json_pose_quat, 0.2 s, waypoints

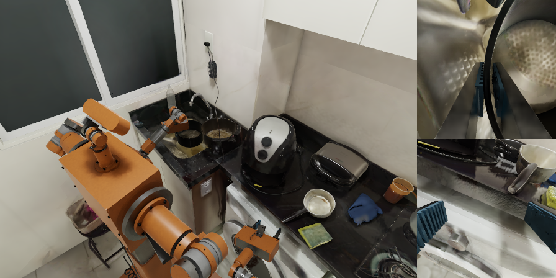R 394 -395 3, 94 0 -33, 9 -96 27, 88. L 589 399 -11, 24 28 -93, 84 -54 5, 8. Camera -150 -525 985, 56 49 -67, 65 -76 -1
{"right": {"position": [0.394, -0.395, 0.003], "rotation": [0.086, 0.807, 0.119, 0.572], "gripper": 0.088}, "left": {"position": [0.589, 0.399, -0.011], "rotation": [0.069, -0.859, -0.476, -0.175], "gripper": 0.008}}

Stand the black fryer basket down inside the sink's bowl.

{"right": {"position": [0.395, -0.393, 0.004], "rotation": [0.086, 0.807, 0.118, 0.573]}, "left": {"position": [0.604, 0.382, -0.129], "rotation": [0.063, -0.882, -0.436, -0.168], "gripper": 0.000}}
